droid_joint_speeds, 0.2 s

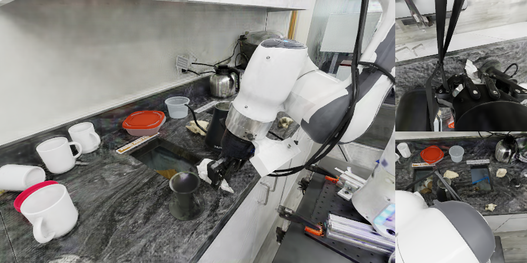R joints 30 -5 6 -162 -19 173 63, 346 269 37, 25 13 -96, 13 98 17, 36. Camera 143 576 401, 58 -65 -50, -76 -65 -4

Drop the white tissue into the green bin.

[0.22, 0.19, -0.45, 0.39, 0.03, -0.32, -0.21, 1.00]
